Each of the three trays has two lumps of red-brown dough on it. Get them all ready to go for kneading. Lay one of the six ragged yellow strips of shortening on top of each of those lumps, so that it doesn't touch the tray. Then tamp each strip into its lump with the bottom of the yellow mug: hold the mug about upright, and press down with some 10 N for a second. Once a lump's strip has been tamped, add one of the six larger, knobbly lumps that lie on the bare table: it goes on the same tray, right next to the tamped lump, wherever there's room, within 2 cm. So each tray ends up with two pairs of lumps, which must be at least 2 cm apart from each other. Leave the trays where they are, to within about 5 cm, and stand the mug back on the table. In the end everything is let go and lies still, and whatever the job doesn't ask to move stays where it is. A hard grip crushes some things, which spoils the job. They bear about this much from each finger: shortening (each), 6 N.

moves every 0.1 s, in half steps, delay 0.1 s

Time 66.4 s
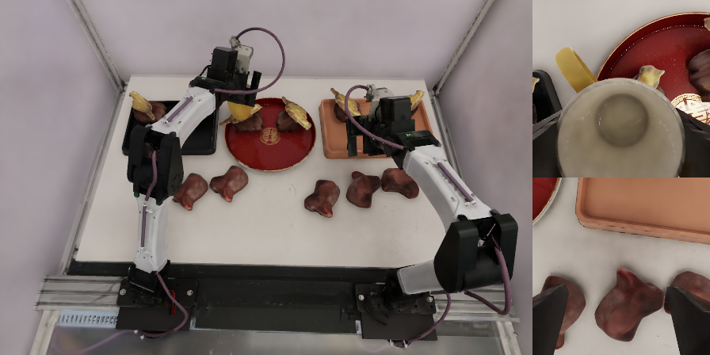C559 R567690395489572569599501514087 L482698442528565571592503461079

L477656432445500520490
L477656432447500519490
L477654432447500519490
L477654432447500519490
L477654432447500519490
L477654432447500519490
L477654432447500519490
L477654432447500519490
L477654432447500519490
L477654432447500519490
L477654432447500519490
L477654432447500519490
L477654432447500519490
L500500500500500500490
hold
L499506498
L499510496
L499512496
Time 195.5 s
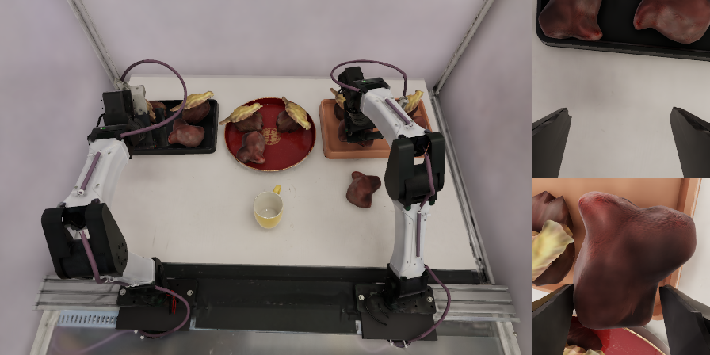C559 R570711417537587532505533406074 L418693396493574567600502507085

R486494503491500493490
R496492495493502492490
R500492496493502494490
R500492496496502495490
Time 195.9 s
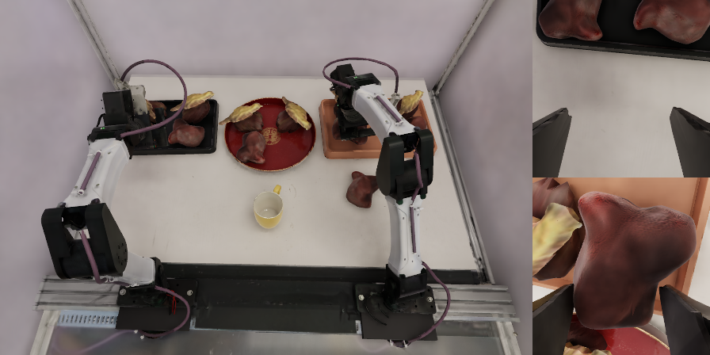C559 R566713420537588530505531405074 L418693396493574567600502507085

R499494498496500495490
R497496499496500495490
R496496500496498495490
R497492499498500494490
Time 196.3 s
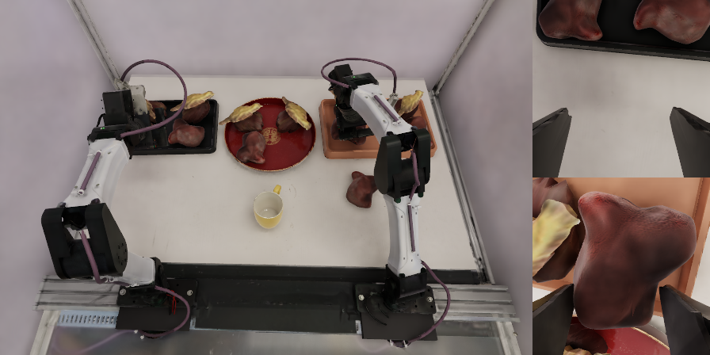C559 R565714421537588529505530405074 L418693396493574567600502507085

R500490494498500494490
R503486492
R506484493
R508484493498500494490
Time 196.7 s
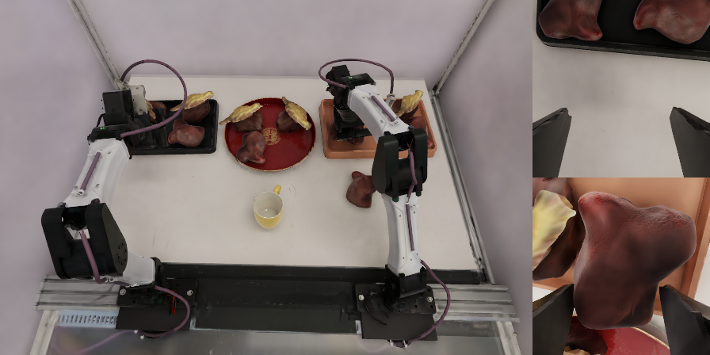C559 R564715421537588529505530405073 L418693396493574567600502507085

R508482493
R508484493
R507490491
R505496491
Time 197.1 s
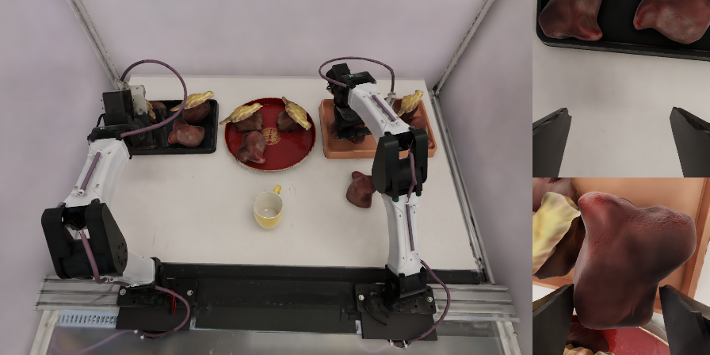C559 R565713421538588530505530405073 L418693396493574567600502507085

R501498493
R500498496
hold
hold
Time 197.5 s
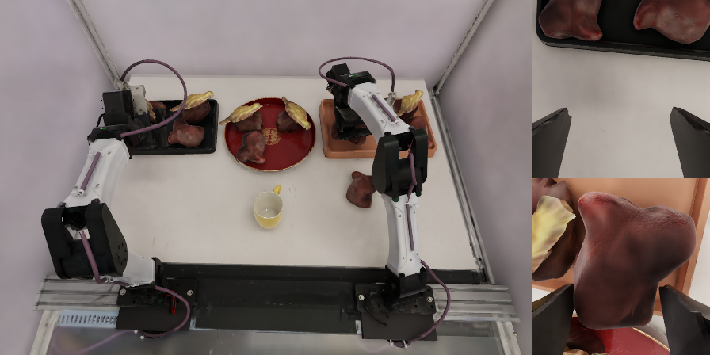C559 R565713420539587528505528404073 L418693396493574567600502507085

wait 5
R509508505
R517520510504500500490
R518536512
R519548510
R515540511
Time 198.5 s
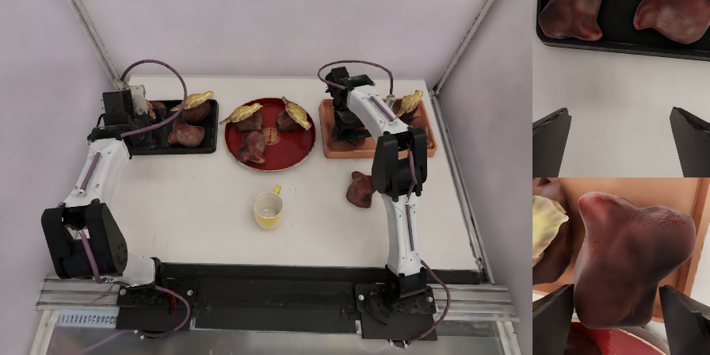C559 R565717420540587528506528404073 L418693396493574567600502507085

R514534514507500501490
R514522514507500501490
R513512510
R513506510
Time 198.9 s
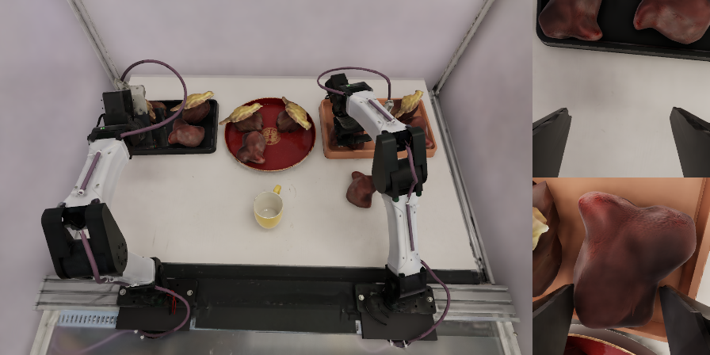C559 R566722420539587529507528404073 L418693396493574567600502507085

R513506510
R513506510503502503514
R513506510503502503511
R512506508503502503510
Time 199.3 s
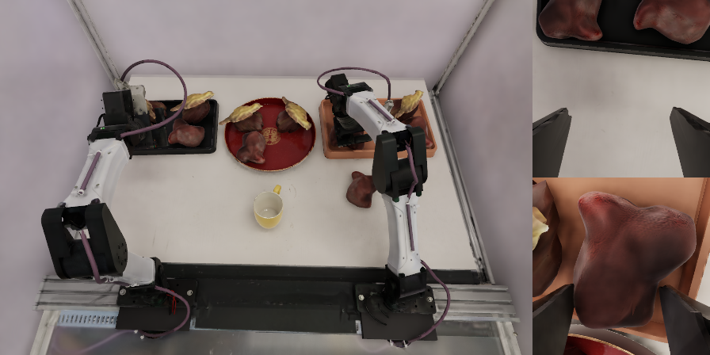C559 R566722420539587529507528404073 L418693396493574567600502507085

R510506504
R504486499
R500468494
R498444484
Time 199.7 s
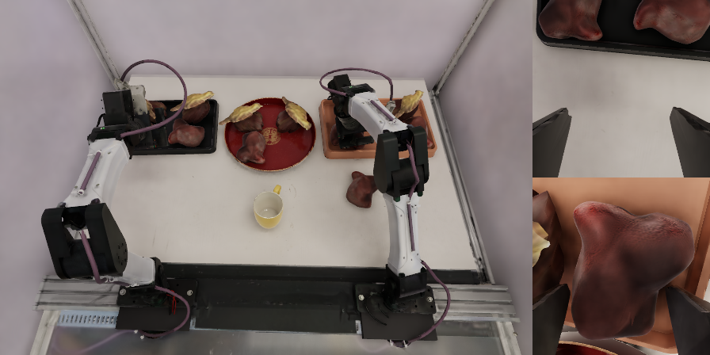C559 R568723421540587530506530405084 L418693396493574567600502507085

R497420475
R494412468497492499500
R495416461492484497500
R496436441486470493500
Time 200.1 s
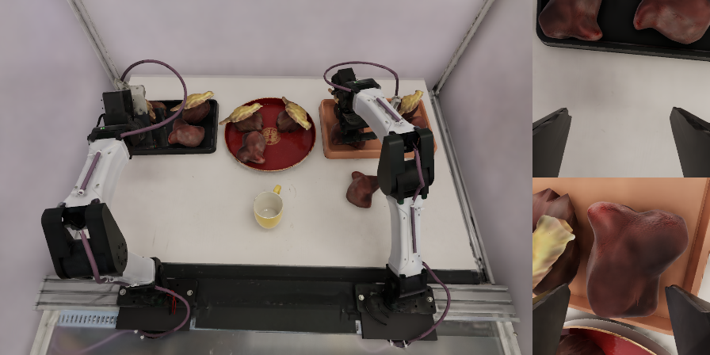C559 R569716421539586532506533406084 L418693396493574567600502507085

R498456425478458489500
R498476408476450488500
R496488409474446489500
R491498413476442488500
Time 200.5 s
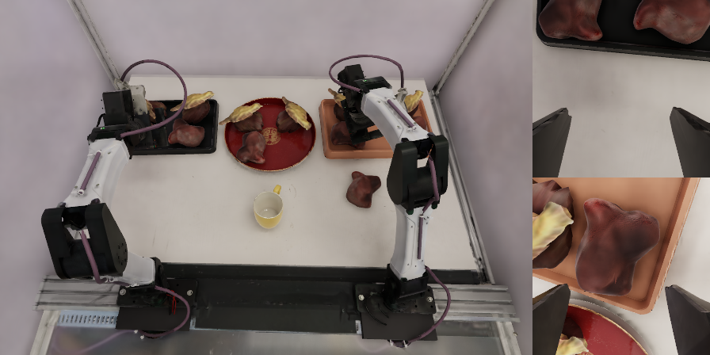C559 R571706413538585535523528407084 L418693396493574567600502507085

R487502419477440490500
R485506420477440492500
R484506422478440494500
R482508423478438494500
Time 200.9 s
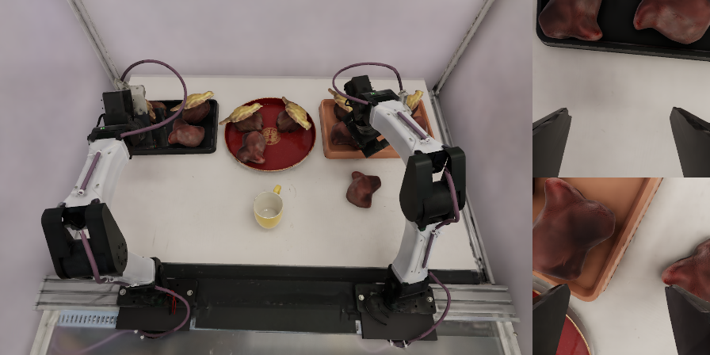C559 R573705401536586536547517413084 L418693396493574567600502507085

R482512423478438494500
R481516421478438494500
R481518421478438494500
R478518425478438494500
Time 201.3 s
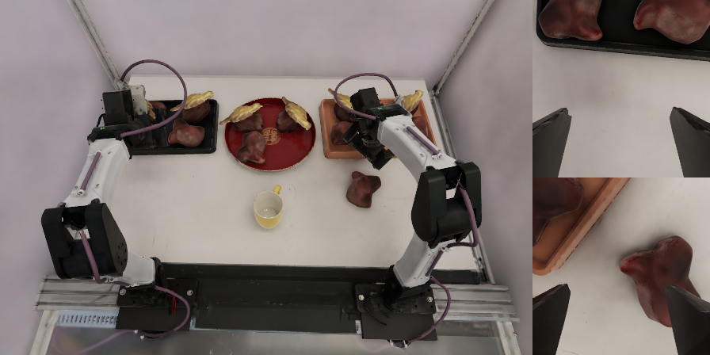C559 R575706391531587538568508427084 L418693396493574567600502507085

R477518432481442495500
R475516443481450497500
R476518451484458498500
R475518460485464500500
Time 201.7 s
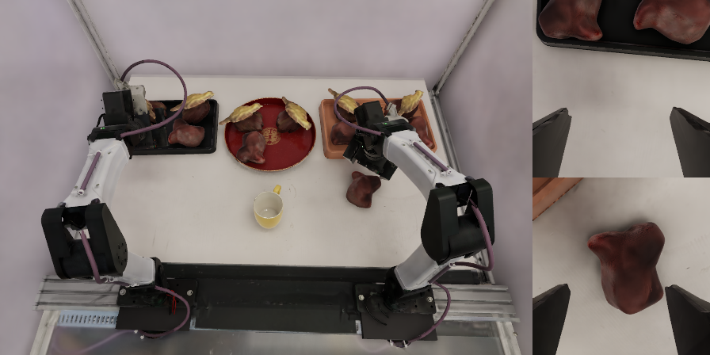C559 R575707383527588539582500443084 L418693396493574567600502507085

R477520464486468501500
R476518467486472501500
R475516471488474503500
R475516471488476503500
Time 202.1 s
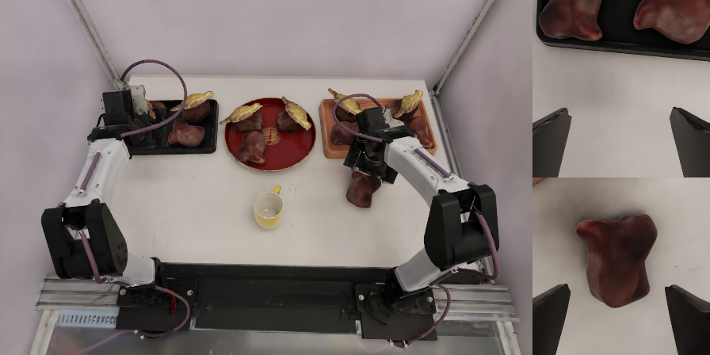C559 R576709380525589539588496453084 L418693396493574567600502507085

R474520474488476503500
R475520475488478503500
R475516480489482504500
R474512484491486506500
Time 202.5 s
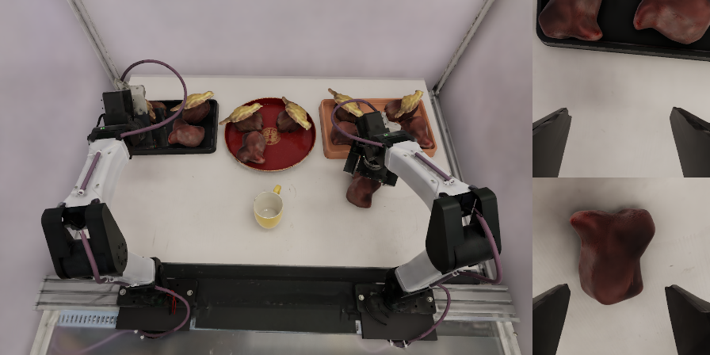C559 R576711378524589539591493460084 L418693396493574567600502507085

R475508486491490506500
R475508486491492506500
R476508484491492506500
R479508485491494506500
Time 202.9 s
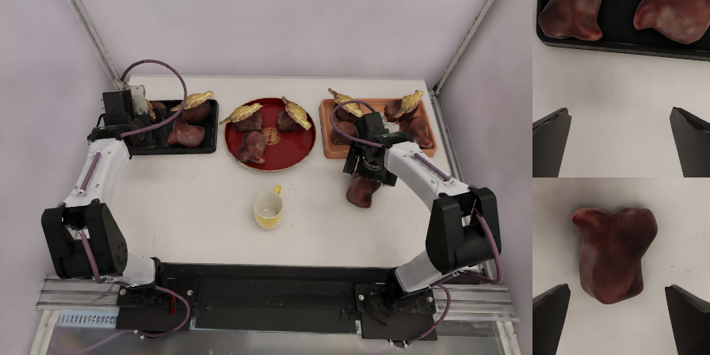C559 R574711378522589539592493462084 L418693396493574567600502507085

R488508486493496503500
R496506489492498501500
R501506491
R501504493
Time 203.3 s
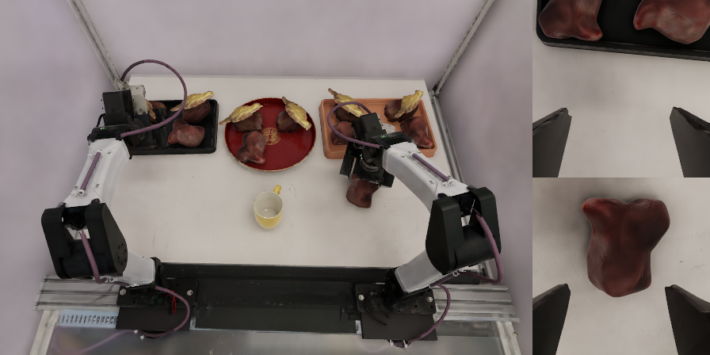C559 R572712377519591538593495465084 L418693396493574567600502507085

hold
hold
R501502504
R500500504
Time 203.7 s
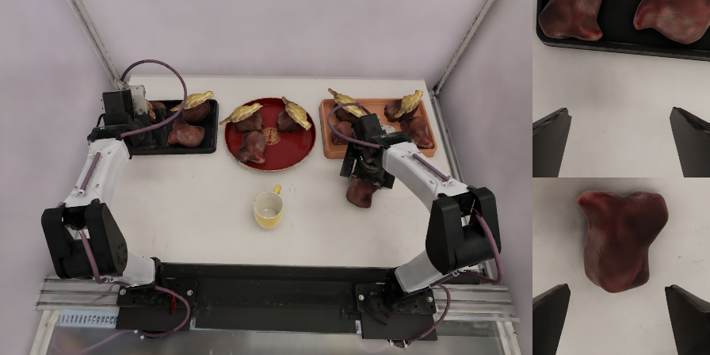C559 R572712376519591536593494465084 L418693396493574567600502507085

R500500506
R500498506
R500496506
R500494506
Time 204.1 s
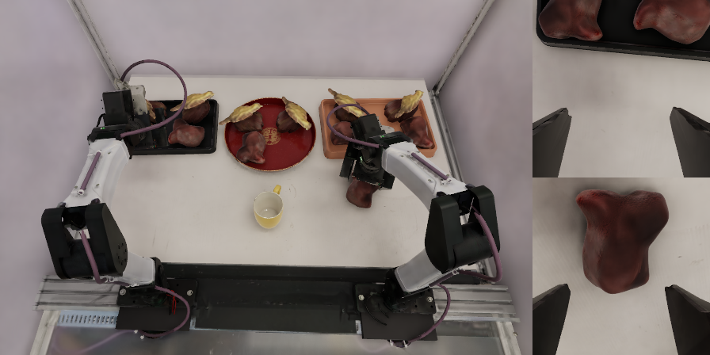C559 R572713375520592535593493465084 L418693396493574567600502507085

R500494506
R500496504
hold
hold
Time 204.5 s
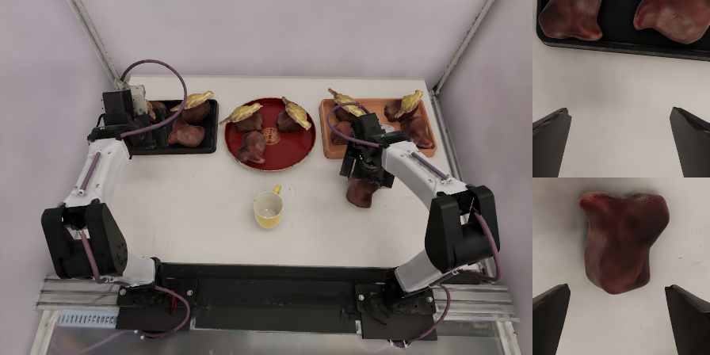C559 R572712376519591536593494465084 L418693396493574567600502507085

hold
R501514502
R500530500
R502560499502502499500
R505588496
R504576494
R503564501
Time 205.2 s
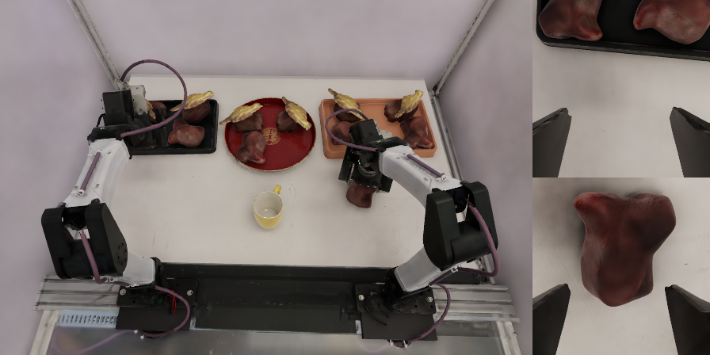C559 R572720375520592534593493465084 L418693396493574567600502507085

R502550510507502501500
R501550508507502501500
R499554507506502504500
R497540508506502504500
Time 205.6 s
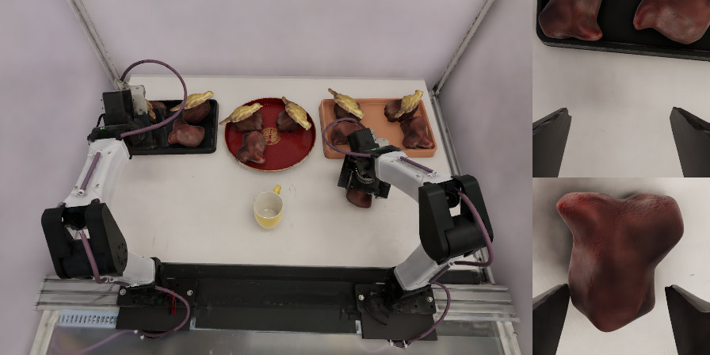C559 R573726375522592534593491465084 L418693396493574567600502507085

R495524509507502506500
R495516509507502506500
R494512507505502507500
R495514504505502507460
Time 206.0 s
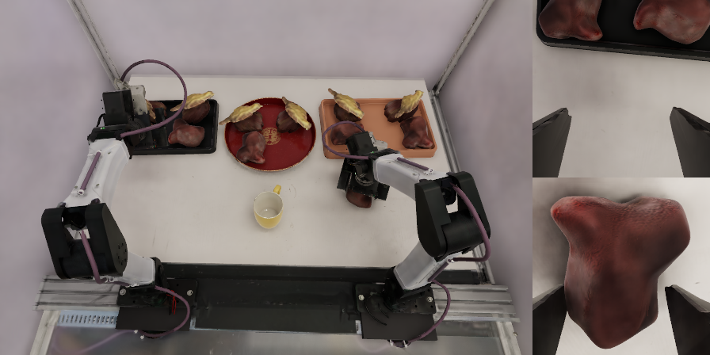C559 R574729375522591534593491465084 L418693396493574567600502507085

R495514504505502507460
R493514505505500507460
R493512503505500507460
R493494509509500507460
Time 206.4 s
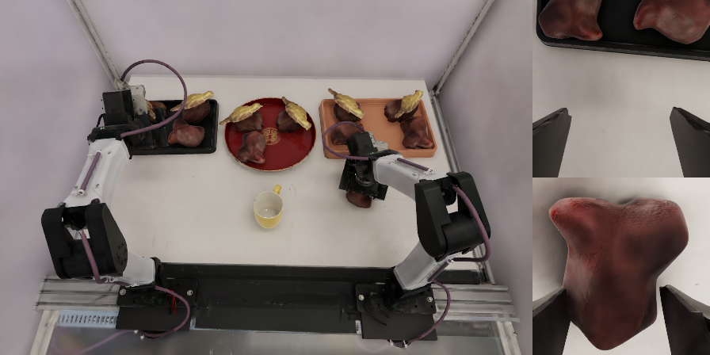C559 R574729375523591535593490465074 L418693396493574567600502507085

R493476514514500507460
R491446521521500509490
R487418527525498509490
R459400542523492508490
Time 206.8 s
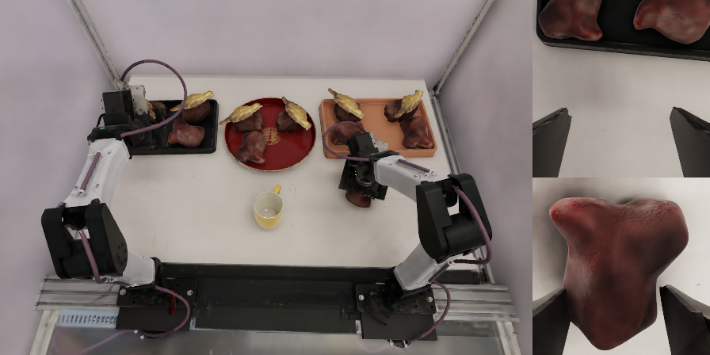C559 R573728376521590537593493465074 L418693396493574567600502507085

R435392552515488505490
R415406558507484501490
R414432549499486498490
R426462532491490495490
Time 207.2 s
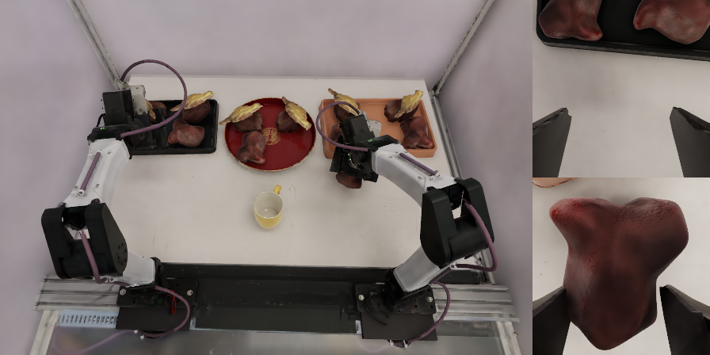C559 R562713386514587548596501472074 L418693396493574567600502507085

R434476524488492492490
R433470527491492493490
R432464534496492495490
R431464536498492494490
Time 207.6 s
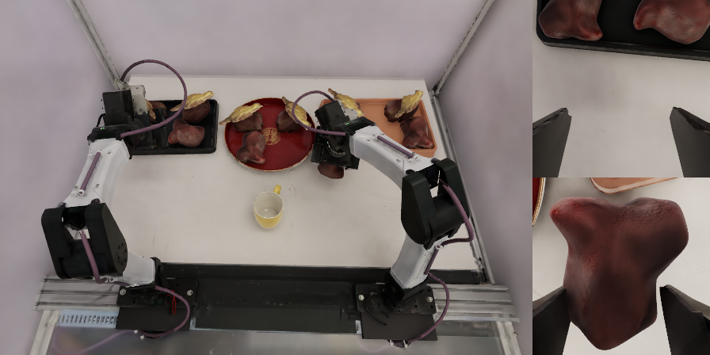C559 R549712392511589544598498479074 L418693396493574567600502507085

R431468536496492495490
R430474535495492493490
R431480532495490493490
R432484529495490493490
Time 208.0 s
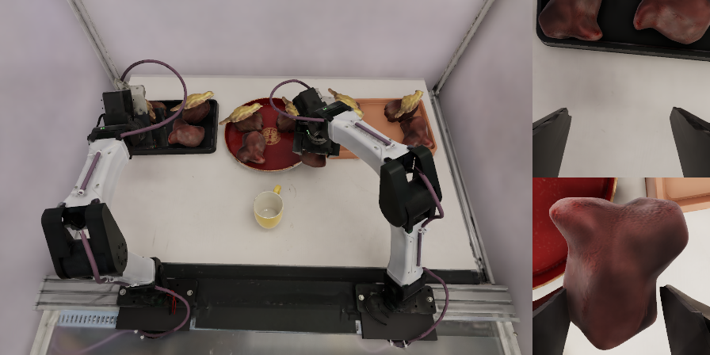C559 R536710400508589544599498486074 L418693396493574567600502507085

R436486528495490493490
R457484517495494493490
R466490512495494493490
R475492503495494493490
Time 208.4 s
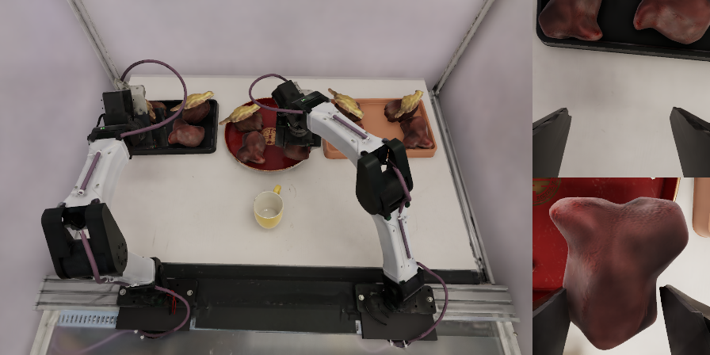C559 R524711407507590543600497491074 L418693396493574567600502507085

R473494509496494495490
R473494507498494494490
R475492503499494496490
R485486500499496496490
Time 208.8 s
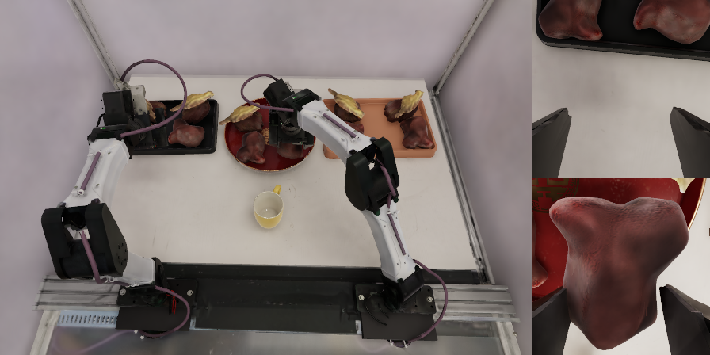C559 R520714409507591542600496493074 L418693396493574567600502507085

R492486497
R497488497499496496490
R497492497
R495496498499494498490
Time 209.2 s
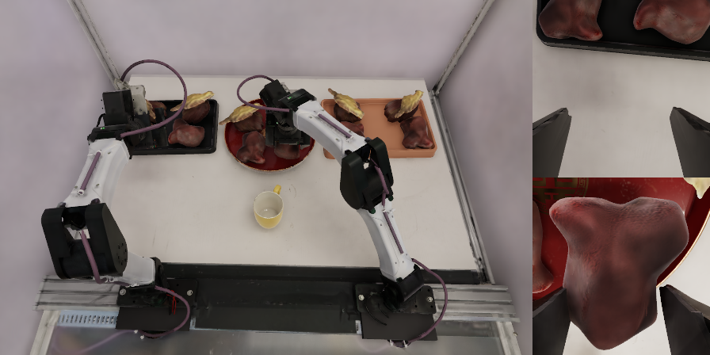C559 R518716410507591541600495494074 L418693396493574567600502507085

R493496499501494497490
R493490499502494499490
R493486499
R493486499
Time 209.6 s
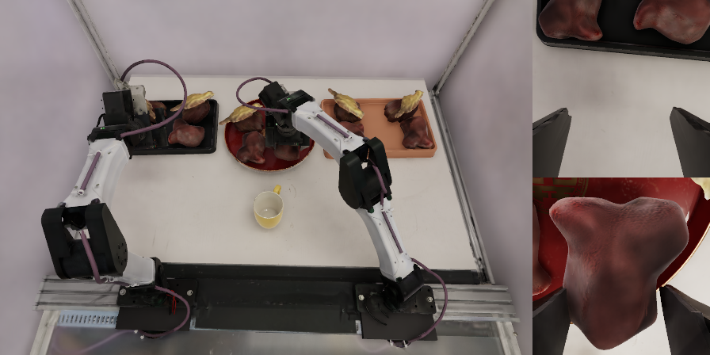C559 R518717410507592540600494495074 L418693396493574567600502507085

R495486498
R496486500
R496486500
R496486500
R498486501
R501486502
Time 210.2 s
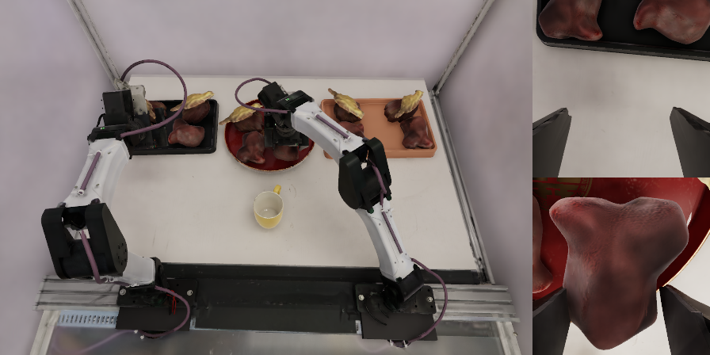C559 R517717410507592540600494497074 L418693396493574567600502507085

R501488504
R501488504
R501488504
R501488504
R503490501
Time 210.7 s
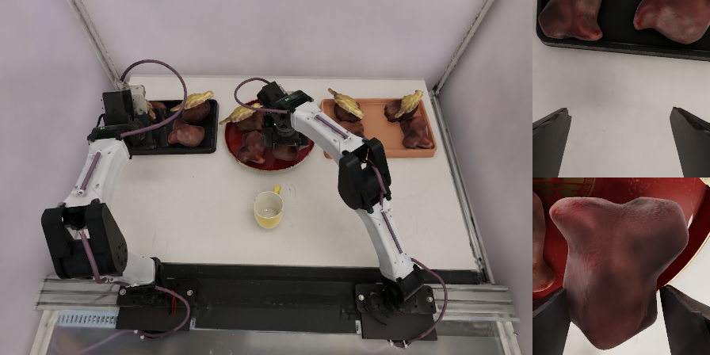C559 R517716410506591540600494497074 L418693396493574567600502507085

R504494499
R506496498
R506496498
R506498498
R506498498
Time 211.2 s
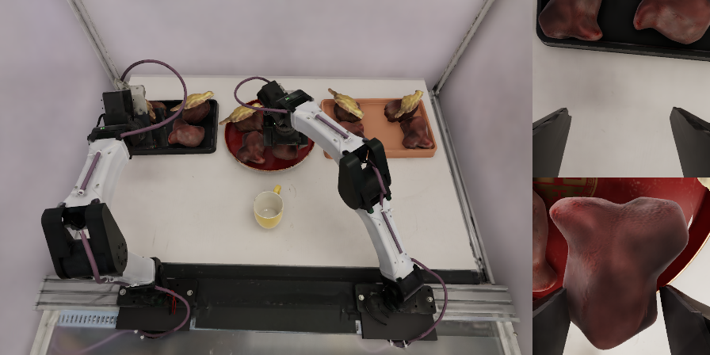C559 R516716410506591541600495497074 L418693396493574567600502507085

R504496499
R504496499
R504498499
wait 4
R506506509
R509514518
R514532529497500499490
R512550536
R510564537
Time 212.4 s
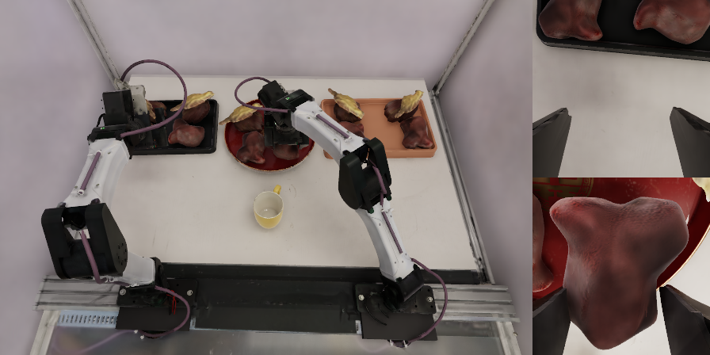C559 R518716410507591541600494497074 L418693396493574567600502507085

R504578533
R496582523
R493584516
R494576511
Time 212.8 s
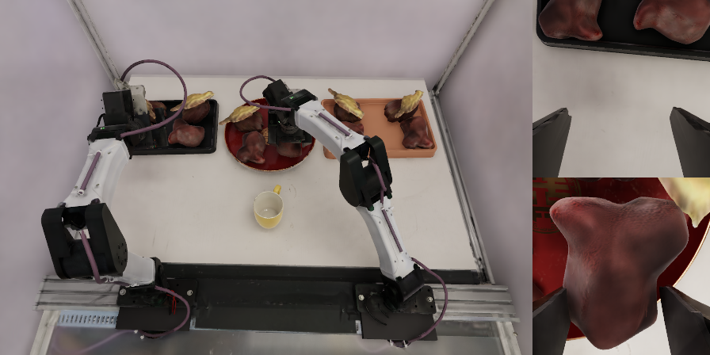C559 R520719414507591542600494496074 L418693396493574567600502507085

R495566509
R495558509
R496554506
R496554506494498500514
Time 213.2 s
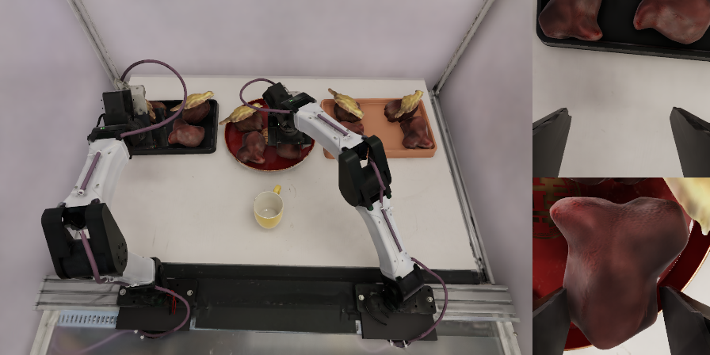C559 R520721415507590542600494496074 L418693396493574567600502507085

R497554503494500500508
R496550501493498499507
R497538497493498499500
R494510496
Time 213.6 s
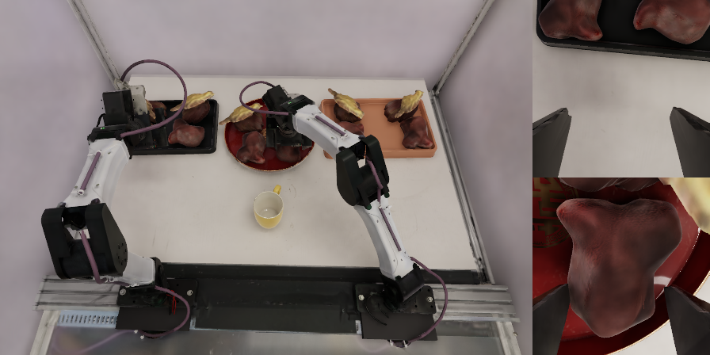C559 R520725416508590542600493496082 L418693396493574567600502508085

R496486495
R493454494
R491426495
R494408491506496504506
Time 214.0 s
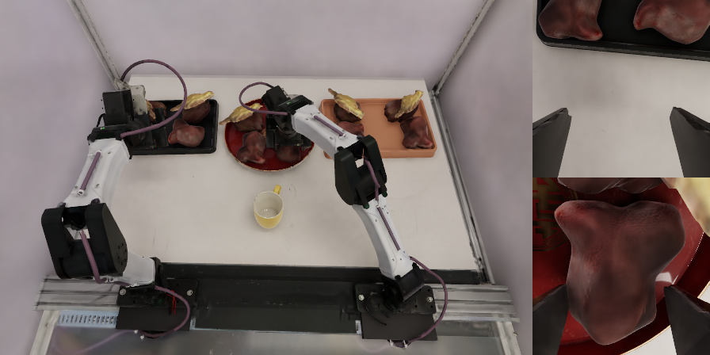C559 R519725416508591541600493497082 L418693396493574567600502508085

R500404483515494505506
R512406465526488505500
R513384462540484510500
R511360468555480514500
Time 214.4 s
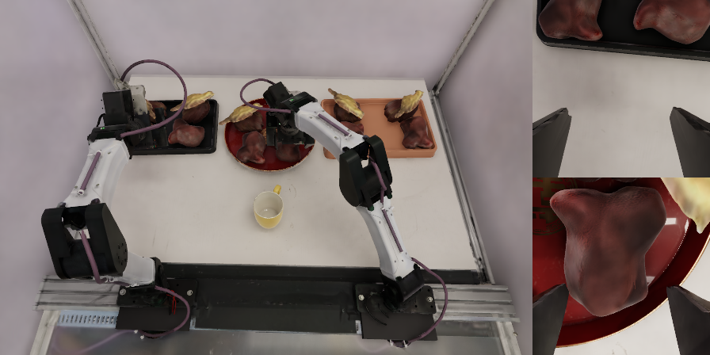C559 R521720413507590543600493499087 L418693396493574567600502508085

R508350482567480516500
R506358489571482517500
R508370488569482517500
R507382486564482515500
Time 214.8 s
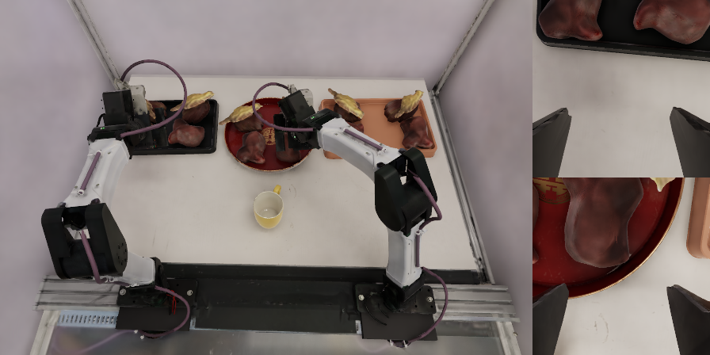C559 R524706406498580560600498507087 L418693396493574567600502508085

R509388486562484514500
R503402492553488513500
R500420496543490511500
R496438500533494508500
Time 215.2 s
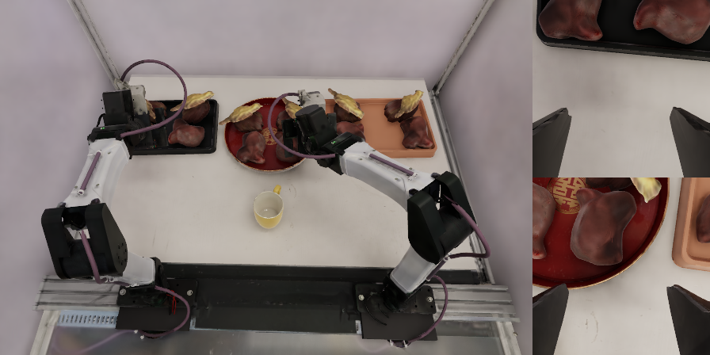C559 R528695401487562577599500516087 L418693396493574567600502508085

R494454502524496506500
R494458500517498504500
R494458500515498505500
R496460500513500506500
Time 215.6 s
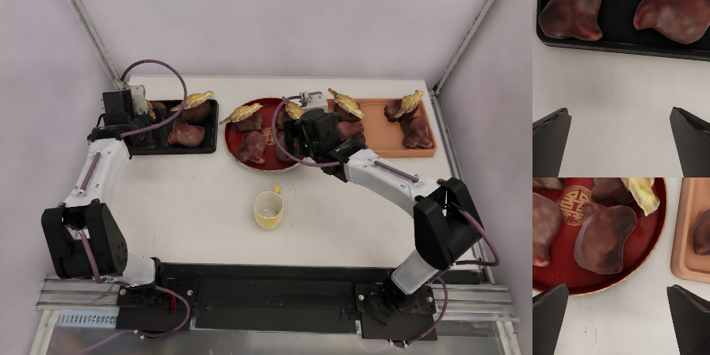C559 R527692401485556582598500519087 L418693396493574567600502508085

R497462497510500504500
R498464494510500504500
R499468496508500503500
R499478498505500502500
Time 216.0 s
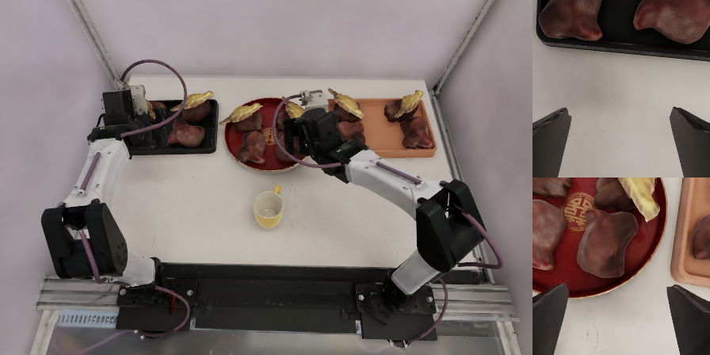C559 R527689401484553583598501519087 L418693396493574567600502508085

R500494500
R500504500
R500506500
R500504500
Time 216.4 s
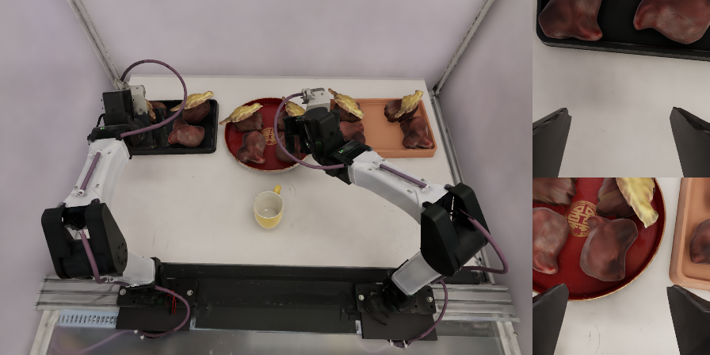C559 R527687401483551584598501519087 L418693396493574567600502508085

R500506500
R500504500
R500504500
R500504500
R500504500
R500504500
R500504500
R500504500
R500504500
R500504500
R500504500
R500504500
hold
R498504501
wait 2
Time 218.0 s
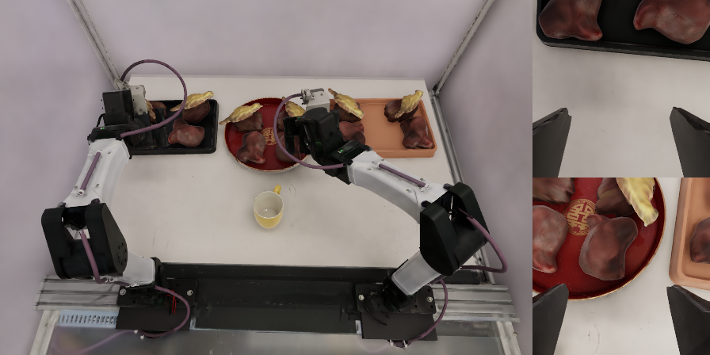C559 R527687401484551584598501519087 L418693396493574567600502508085

done
